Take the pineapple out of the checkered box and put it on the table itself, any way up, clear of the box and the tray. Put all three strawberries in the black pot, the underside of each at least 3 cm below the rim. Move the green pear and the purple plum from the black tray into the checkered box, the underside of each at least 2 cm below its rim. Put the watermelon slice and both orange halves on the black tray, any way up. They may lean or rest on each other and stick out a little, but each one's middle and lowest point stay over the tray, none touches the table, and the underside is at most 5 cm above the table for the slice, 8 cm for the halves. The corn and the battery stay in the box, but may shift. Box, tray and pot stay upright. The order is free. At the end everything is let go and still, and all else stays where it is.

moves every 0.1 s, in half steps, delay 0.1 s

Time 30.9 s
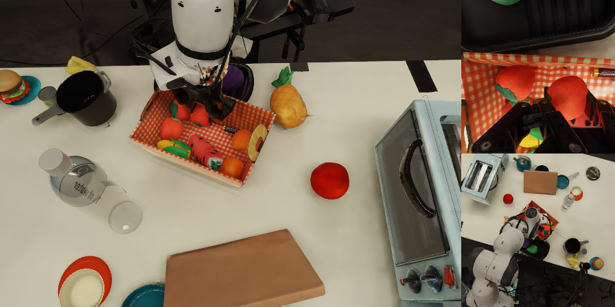C563 R478640345490599506592512462040e503492422

R452344516497520497490
R428358522497522495490
R413396524497522495490
R405430522497518497490
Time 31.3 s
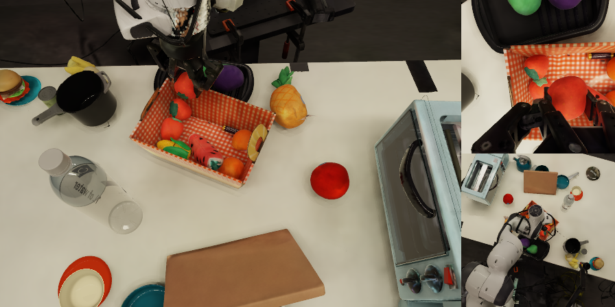C563 R472616347493600506589509455040e501483437

R404454518499516498490
R425476509498512499490
R424486505498510499490
R417490503498510499490
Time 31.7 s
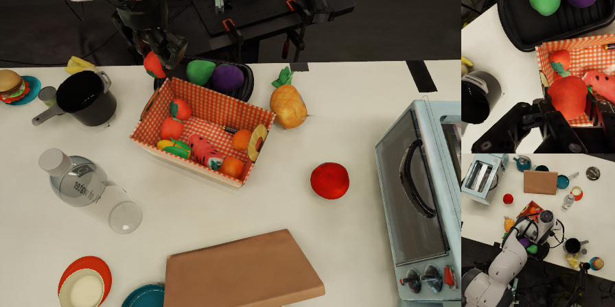C563 R459608352496600505585506447040e498481444

R401490505501512498490
R411490499500510500490
R405494498500510500490
R402500497500510500490
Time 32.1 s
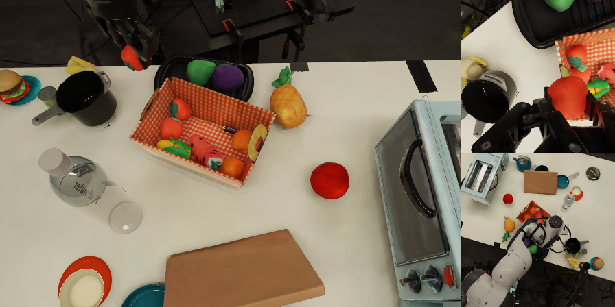C563 R450606355498600504583504444040e496481445

R393506496500512500490
R405508493501510502490
R400512494501510502490
R398514496502510501490
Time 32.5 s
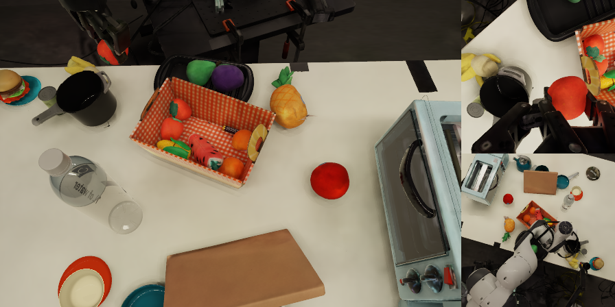C563 R438605357500600503580502440040e493481444

R389516497502512501490
R400514496502510501490
R400528496503510503490
R400540494504512501490
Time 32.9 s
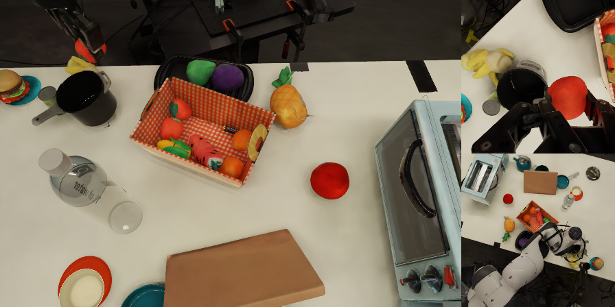C563 R427606360502600503577500436040e490483440

R395552497504512501490
R408548494503510503490
R417564492503510503490
R426576489501510502490
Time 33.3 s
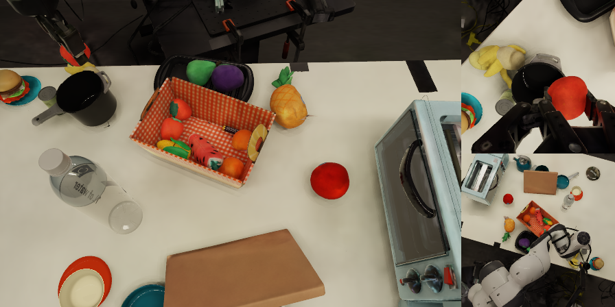C563 R417611362505600503573499432040e486487435

R426590489501512502490
R431580486501510504490
R441588482500508506490
R450596478498506506490
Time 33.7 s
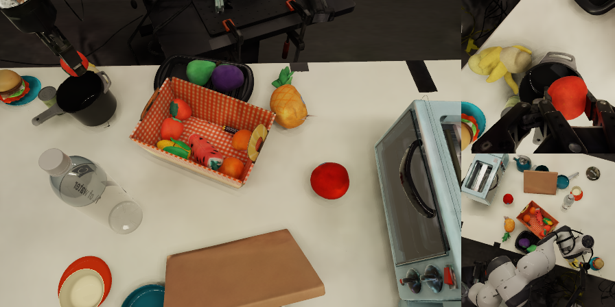C563 R413621363508600504570497428040e482491429

R456598478498506506490
R458584480498506508490
R454574477500504508490
R455564476500502508490
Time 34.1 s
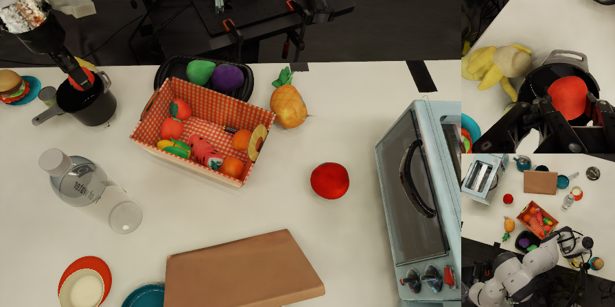C563 R411632363509600503568496426040e479497423

R453558473498502508490
R455554476498502508490
R456546478498500508490
R458542480497500510490
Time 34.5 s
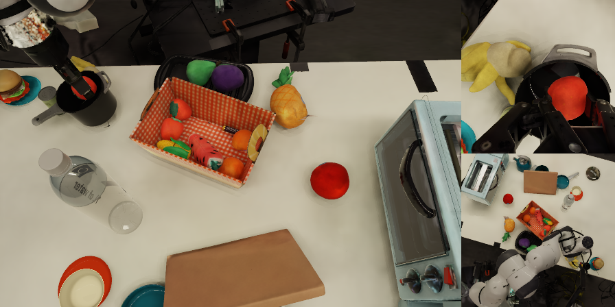C563 R410638362509600503567496426039e477500420

R460538479497500510490
R462538480498502508490
R462538480498502508490
R460538481500502508490
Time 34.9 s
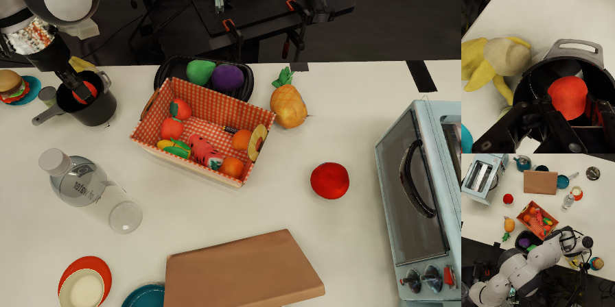C563 R409642361509600503567496426039e476503418

R461534483500500508490
R463530484498500508490
R465526484498500508490
R464522486498500508490
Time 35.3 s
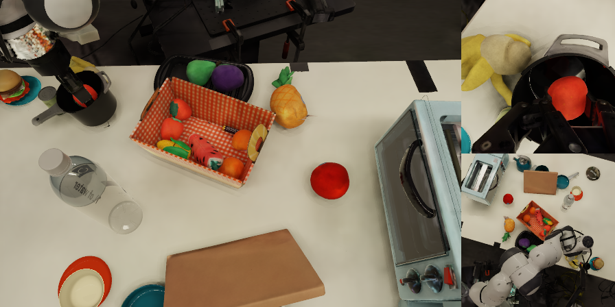C563 R409643360509600504567497426039e475504417

R466520487498502508490
R466520487498502508490
R472520488498502506490
R481516493
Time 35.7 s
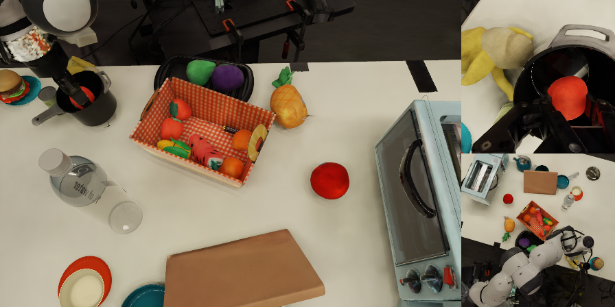C563 R406644359507600503567497426039e474505416

R489508495
R497502497
R501496498
R504494499
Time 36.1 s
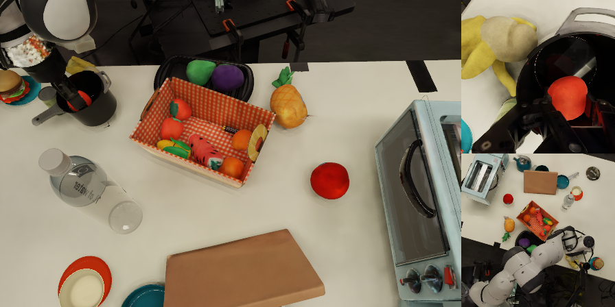C563 R404647358505600503567498426039e473508415

R504494501
R505496503
R505496503
R505496503
R505496503
R505496503
R505496503
R505496503500500500516
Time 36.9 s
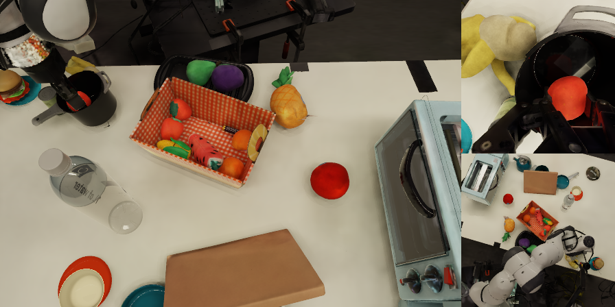C563 R404647358505600502567498426039e473508415

R505496503500500500516
R505496503502500501516
R505498505502500501511
R503498505
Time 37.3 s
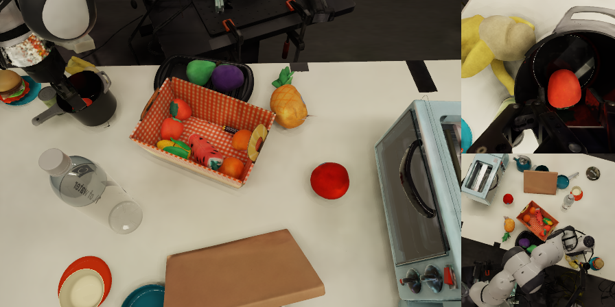C563 R404646358505600502567498425055e473507415

R503500505
hold
hold
hold
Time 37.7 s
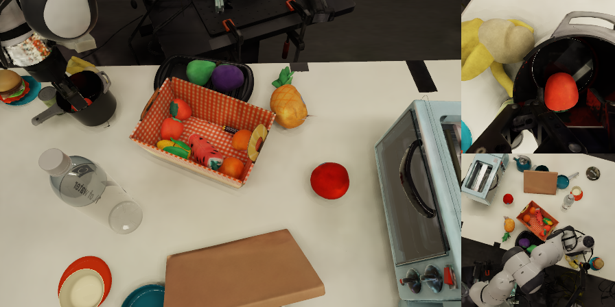C563 R405646358506600502567498425055e473507415

R496498501
R495498503
R495500503
R497474503
R499450504
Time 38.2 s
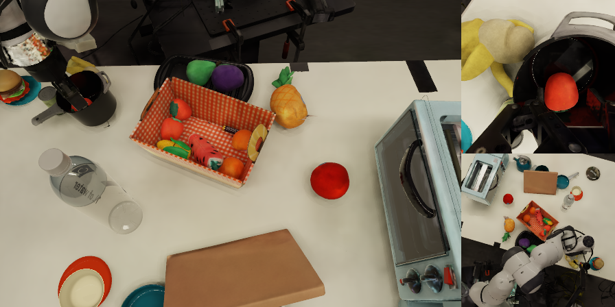C563 R404646358505600503567499425055e474506416

R507410506
R516380508
R537362510502494501500
R556356509503490503500
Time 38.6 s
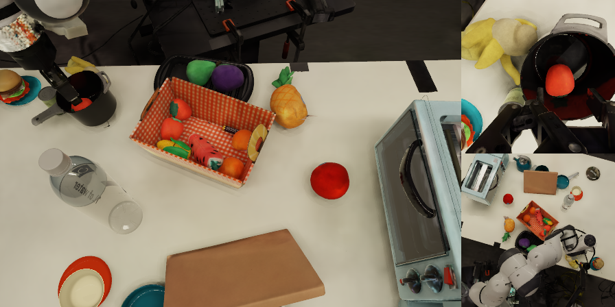C563 R404634358503600503567500426055e477501419

R590374505508484508500
R615394502509478513500
R623432497509478513500
R620462499509480513500
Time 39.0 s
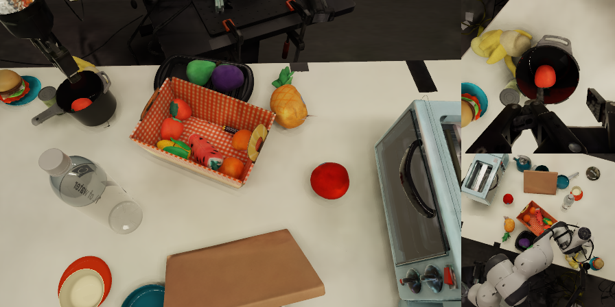C563 R414615357496600506573507432055e486490429

R605480501509482513500
R593490500507484512500
R588494495507484514500
R586496488505482514500
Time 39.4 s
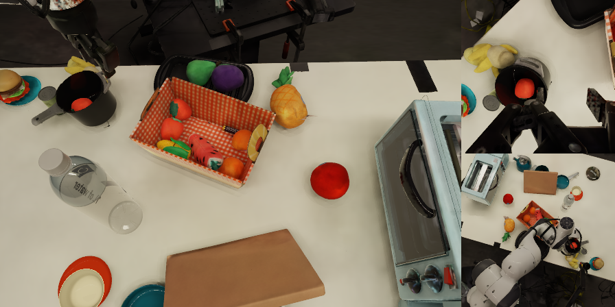C563 R432612356489599511579515440055e493485435

R559496489501488511500
R559498487501488511500
R564498486501486511500
R577498481503484513500
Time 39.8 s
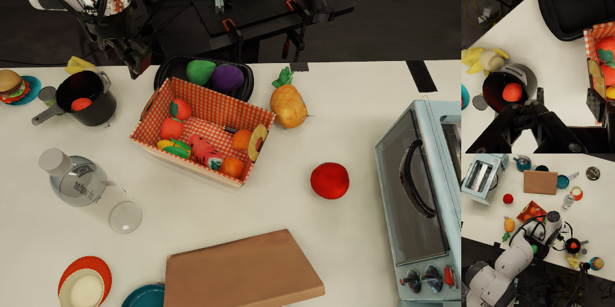C563 R443612355483598514582522447055e497483437

R588508480503482513500
R590520480503482513500
R581526484503484513500
R551522487502488509500
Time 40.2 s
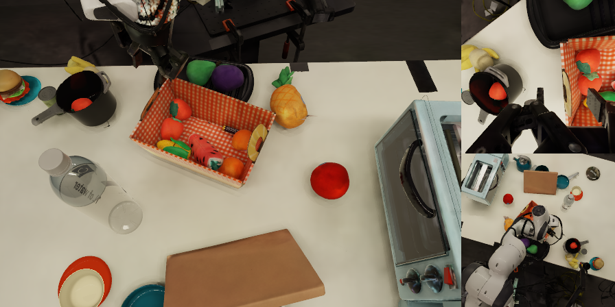C563 R457613353475596514584529455055e501483438

R535528486502490509500
R521532485502490507500
R519538484502492507500
R517540482500492506500
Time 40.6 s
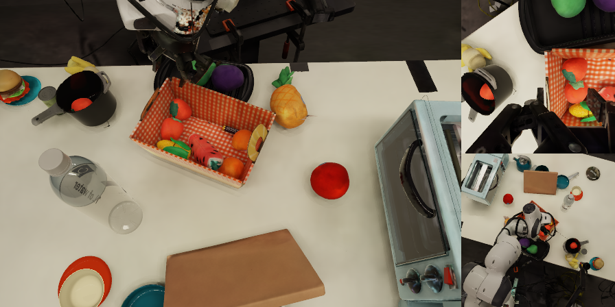C563 R464616353470594515585533460055e503483437

R513532483500494506500
R509530482501496504500
R507526483499496504500
R505526483
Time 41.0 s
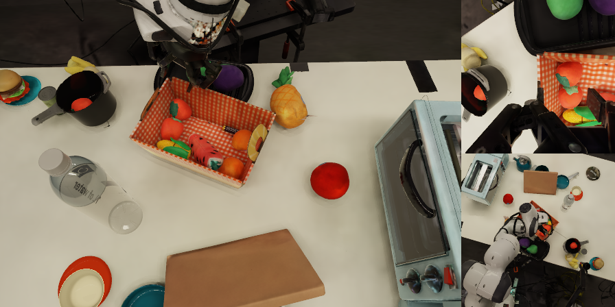C563 R467620353468593515586536463055e504484435

R505526483499496504500
R504526485
R505526483
R502522484
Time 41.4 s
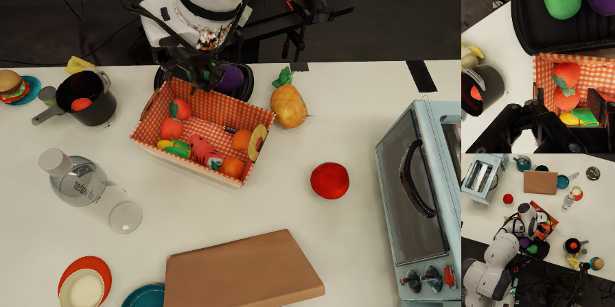C563 R468623353467593515586537464055e505485433

R500516484
R498512483
R498510483
R496510482
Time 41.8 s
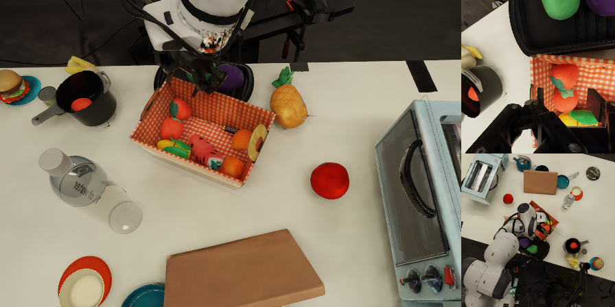C563 R469624353466593515586537464055e505486432

R496510482
R496508484
R495506486
R495502488
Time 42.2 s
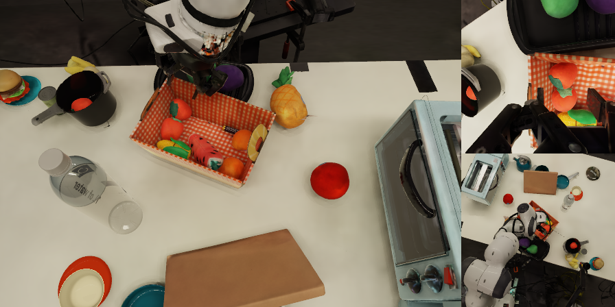C563 R469625352466593514586537464055e506486431

R496500493
R495498497
hold
hold
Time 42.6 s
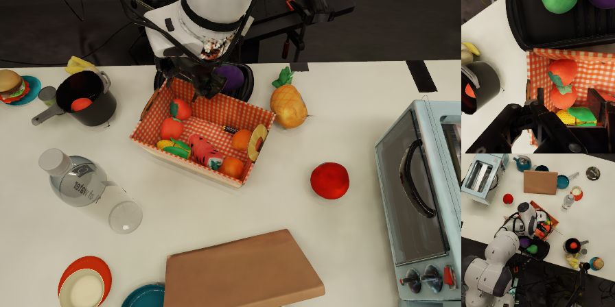C563 R468625350466593514586537464055e506487430

hold
hold
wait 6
R494528507502500501505
R485556509502500501505
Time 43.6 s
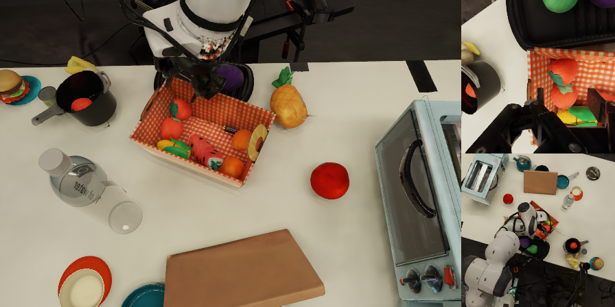C563 R468625350466593514586537464056e505487430

R483562510
R481582507
R482586506
R482584504
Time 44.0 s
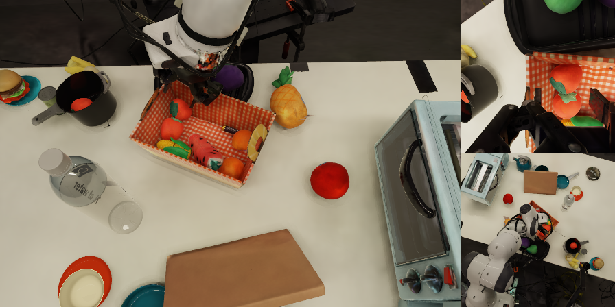C563 R466633352466593515586538465060e505490425

R487566503
R490556499
R493546494
R494540490
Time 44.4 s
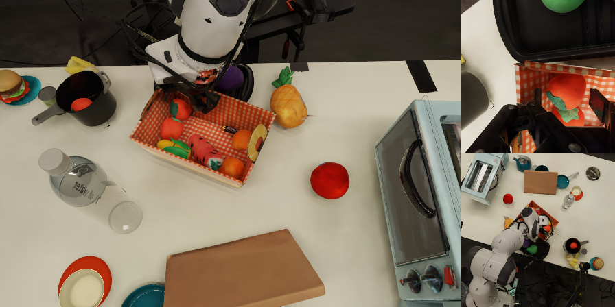C563 R465643354466593516586538465060e506495419

R494538490
R495530488
R494528490
R494526490
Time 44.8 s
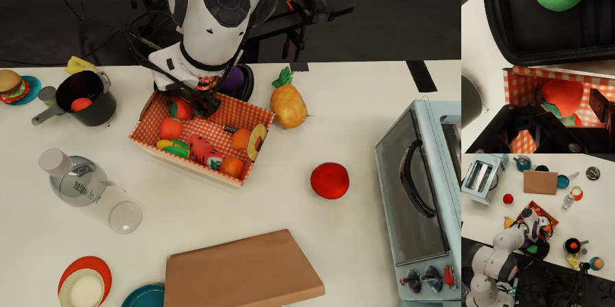C563 R465647354466593516586537465060e506497417

R496528491
R496528491
R496528491
R496524491
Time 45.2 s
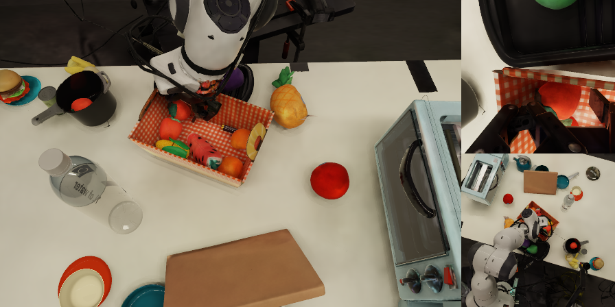C563 R465650353466593515586538465060e506498415

R496518493
R496516493
R496514493
R496514493
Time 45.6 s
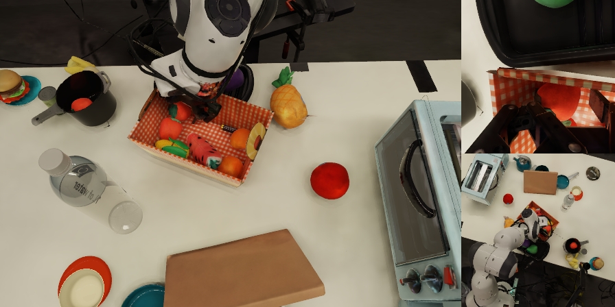C563 R465650353466593515586538465060e506499414

R496514493
R495512495
R495510497
R496504499
hold
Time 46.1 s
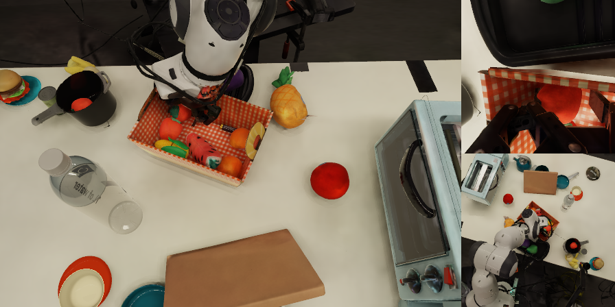C563 R465652353466593515586537465060e506500413

hold
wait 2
R498500499500502500460
R498500499500502500460
R500500500500500500460
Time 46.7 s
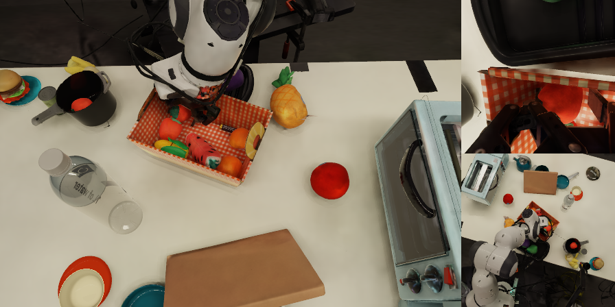C563 R464652352466593515585537464053e506500413

R504500501500500500460
R510504503501500498460
R510504503501500498460
R510504503501500498460
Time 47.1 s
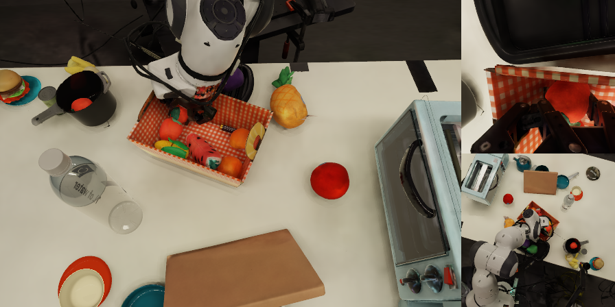C563 R463651352465593514585538463042e506500413

R510504503
R510504503
R510504503
R510504503
R516478500
R521452497
R531408494501502496490
R535366493500506494490
R524330496499514489490
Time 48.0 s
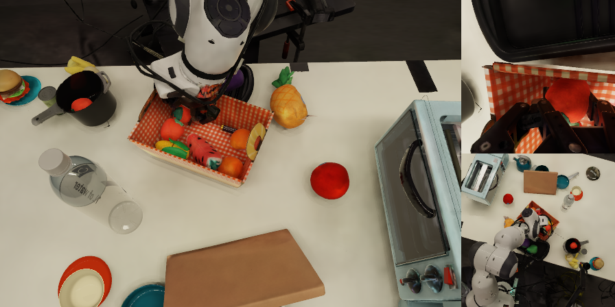C563 R465649351466593514586537463041e506498415

R514354504498512491490
R506348510499514487490
R482352520500516484490
R462346527499518479490
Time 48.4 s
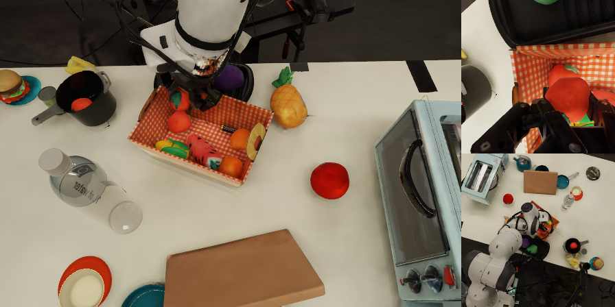C563 R468630348470594514584533456041e504490426

R425354532497518479490
R400368535497518479490
R394402540497516479490
R401432538499514481490
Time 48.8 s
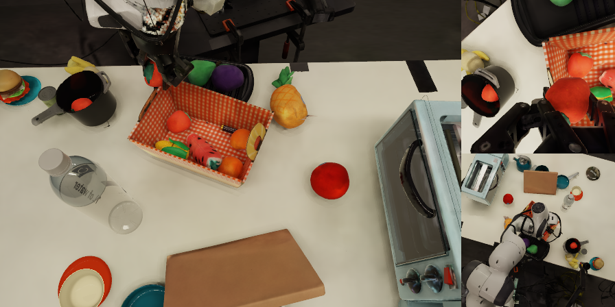C563 R456612350479597514581525447041e500484436

R410452534498512483490
R444466524500508485490
R444472522500508485490
R437476520500508485490
